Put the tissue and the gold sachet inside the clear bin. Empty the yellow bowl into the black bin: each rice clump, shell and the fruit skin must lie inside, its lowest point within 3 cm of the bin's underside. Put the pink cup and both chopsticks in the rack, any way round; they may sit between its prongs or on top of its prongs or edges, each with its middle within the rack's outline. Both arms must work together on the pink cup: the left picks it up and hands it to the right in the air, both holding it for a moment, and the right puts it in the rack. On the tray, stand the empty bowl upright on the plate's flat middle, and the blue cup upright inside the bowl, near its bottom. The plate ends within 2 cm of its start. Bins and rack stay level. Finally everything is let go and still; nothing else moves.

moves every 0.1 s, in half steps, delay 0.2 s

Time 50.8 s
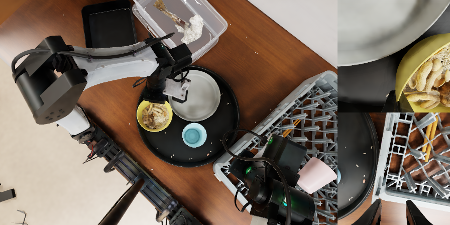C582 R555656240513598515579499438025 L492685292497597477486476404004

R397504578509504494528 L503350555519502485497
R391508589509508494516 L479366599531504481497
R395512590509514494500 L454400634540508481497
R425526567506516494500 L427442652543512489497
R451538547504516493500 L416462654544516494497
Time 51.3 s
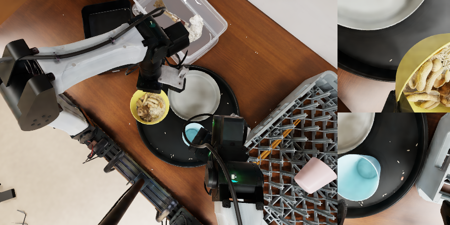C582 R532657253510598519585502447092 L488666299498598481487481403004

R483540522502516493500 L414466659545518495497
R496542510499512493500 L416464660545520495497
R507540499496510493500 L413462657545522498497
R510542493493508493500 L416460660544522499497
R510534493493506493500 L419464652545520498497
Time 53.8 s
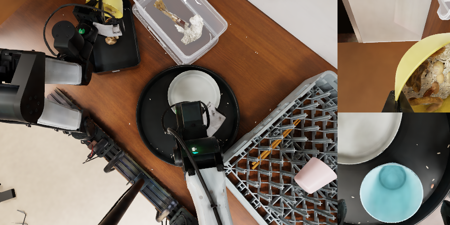C582 R523666261515597519581499442092 L451648363526502596498600498004

L487482501509498494497
L487490501503498494497
L489496503
L489498503
L489496503
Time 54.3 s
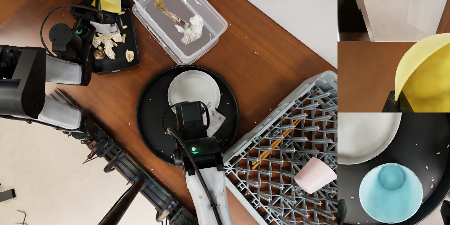C582 R523666261515597519581499441092 L450644363527494596500600506004

L489496503
L489496503
L489496503
L489496503
L491496503
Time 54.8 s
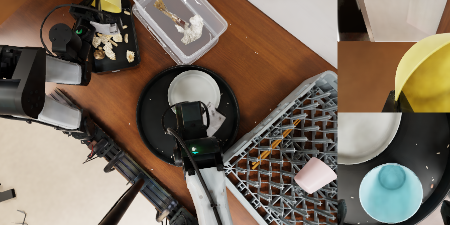C582 R523666261515597519581499441092 L450644363527494596500600506004

L496496501
L499494501
L499496501
L499494501
L499494501
L497494503
L499494501
L499494501
L499494501
L496494501
L499494501
L499494501
L499494501
L499494501
L499494501
L499494501
R497522503 L509492492496500487504
R496546504 L520492480489504472500
R497562500 L534494464477506447500
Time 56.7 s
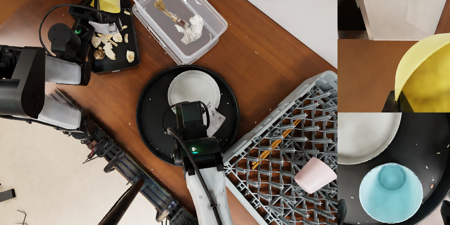C582 R523667261515597520581499441092 L449645363526496596502600504004

R497562494 L547502451464508429500
R499546496 L553508443452508419500
R499532496 L552506441447506414500
R499520499 L557494439445508414500
R499514499 L563490442440508416500
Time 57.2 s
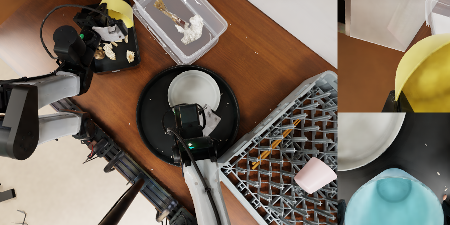C582 R523677262515597519581499441092 L455648356530510595529594481004

R499508499 L570486440436508423500
R499504499 L579472443436508426500
R499500499500498500494 L587468438432506433500
R500500500500498500494 L592476431425506437500
R499500501500498500488 L597490425419500448500
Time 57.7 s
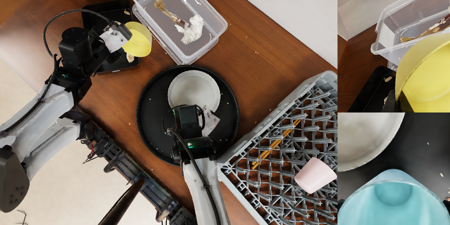C582 R523681261515597519581499441091 L467656339544543579565546439004

R499500501500498500488 L602500421413494459500
R499500501500498500488 L604504418410484470500
R499500501500498500488 L602508418410472482500
R499500501500498500488 L596506421414456492500
R499498501500498500494 L593508426418444502500
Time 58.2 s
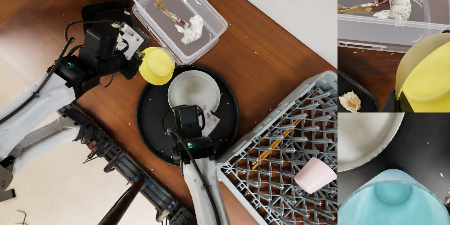C582 R523681261515597519581499441075 L485662320554573542570488430004

R498460507506500500494 L589516431426430507500
R497420511510500502494 L587522432433420515500
R498396513510500502504 L579536437445412518500
R498380524520500503500 L576546443453408521500
R500400523520500503500 L557556458469420517500
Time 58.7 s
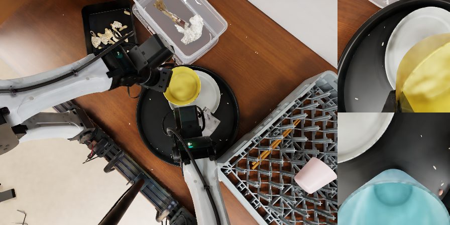C582 R523678259516598515581496442075 L501669300537592511590468469004

R501424513516500502500 L541562471479434512500
R501442510510500502500 L521552488490454507500
R501448510510500502500 L510544496494472506500
R501466510510500502500 L501534499499486504500
R501484504504500501500 L496532499499494504500
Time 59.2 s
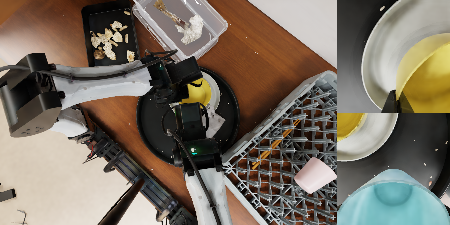C582 R523667259515597517581498441075 L510680293523597504596476515004

R501484504 L493526496500498506500
R501484504 L494520497
R501484504 L494518497
R501484504 L494518497
R501484504 L494516497
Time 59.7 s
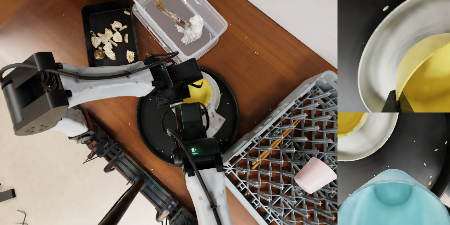C582 R523666259515597517581498441075 L510682293524597504595476521004

R501484504 L494516497501502504500
R501484504 L496516499501502504500
R500484506 L494516497501502504500
R498484507 L496516499501502504500
R498486507506498500500 L496516499503504506500
R497486506 L496514499503504506500
R497488506 L496514499501504504500
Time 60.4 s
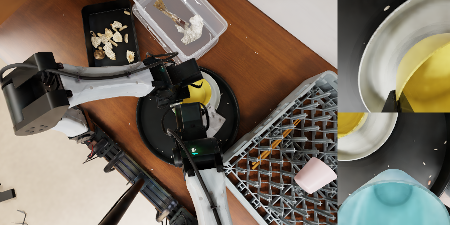C582 R523666259515597517581498442075 L510683293524597504595476521004

R500488506 L496514499501504504500
R500488506 L497514497500504506500
R500488506 L496514496500504506500
R500488506 L497514497501504504500
R500488506 L497512497501504504500
R500488506 L497514497501504504500
R500490506 L497514497501504504500
R501494504 L497514497501504504500
L496514499501504504500
L497514497501504504500
L496512499
L496510499
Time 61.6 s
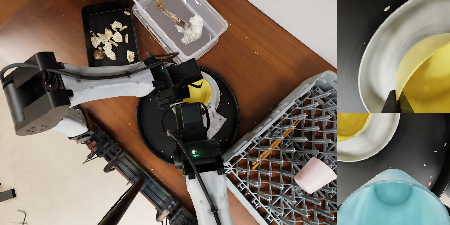C582 R523665260515597519581499442075 L510683293523597504595476521004

L497510497
L497510497501502504540
L497510497501502504540
L497510497501504504522
L497510497
L497510497
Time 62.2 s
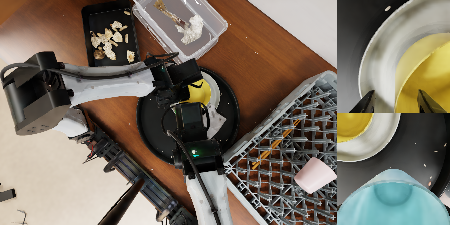C582 R523665260515597519581499442075 L510683293523597504595477521043

L497510497
L497510497
L497466500503502500500
L499420501506502494500
L477382517513512496500
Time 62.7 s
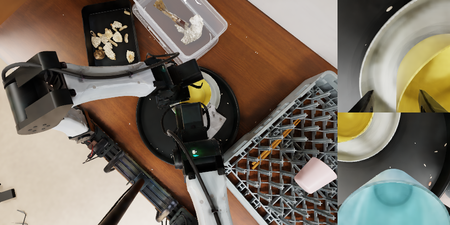C582 R523665260515597519581499442075 L509684293522598504595478521044

L467354535520524492500
R501470516501502501500 L436368557527540499500
R501442530504502501500 L411392575532552508500
R504452582 L404414576535556513500
R508486620499504501500 L410422571535560513500
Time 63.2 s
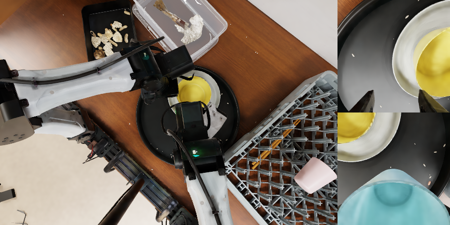C582 R523661261515597521581500442075 L497666295515599506598485509044

R514526643490506498500 L430440557528552512500
R514542643487504498500 L443454547524544510500
R511572623492504500500 L460474533517534509500
R511600603 L469484525514526506500
R509618550490502501500 L479494515508516503500
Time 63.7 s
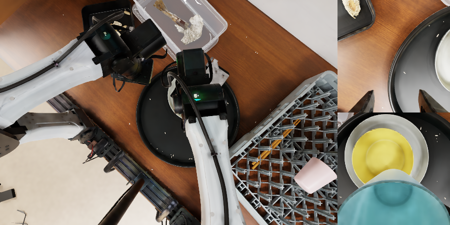C582 R523656289515596524580502440075 L480658305507598516598497479044

R504620510486500500500 L486502508504510501500
R502596484486500500500 L491504506
R499586476484498501500 L493502504501502499500
R499576476484500501500 L493500504
R499568476483500500500 L496498504
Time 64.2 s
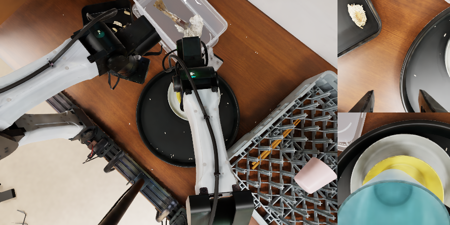C582 R523669301515595526580503440075 L477658307506598519595500470044

R500560477484500501500 L496496504
R500556477484500501500 L496496504
R500554477486500500500 L496498504
R500552477484500501500 L496496504
R499552476484500501500 L496496504
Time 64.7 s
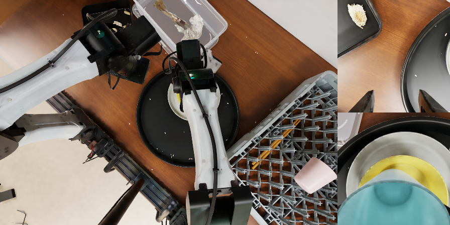C582 R523672301515596525580503440075 L477658307506598519595500469044

R500550477484500501500 L496496504
R500550477486500500500 L494498503
R500550477486500500500 L496496504
R499550476484500501500 L496496501
R500550477484500501500 L497496503
R500550477486500500500 L497496503
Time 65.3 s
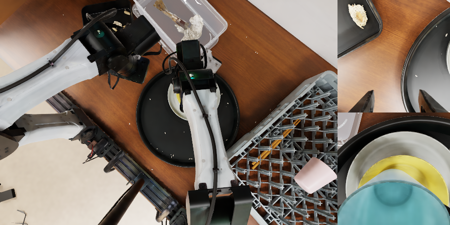C582 R523673300515596525580503440075 L477658307506598519595500470044

R500550477486500500500 L497496503
R500550477484500501500 L497496503
R500550477484500501500 L497496503
R500550477486500500500 L499496501
R500548477486500500500
R500550477486500500500
R500550477486500500500
R500550477486500500500
R500548477486500500500
R500548477486500500500
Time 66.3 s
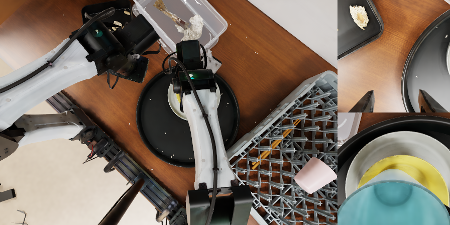C582 R523673300515596525580503440075 L477658308506598519595500470044

R499540482487500501500
R499532484490500501500
R499532484490500501500
R499532484490500501500
R499538482490500501500
R500546477492500500500
R500548475492500500500
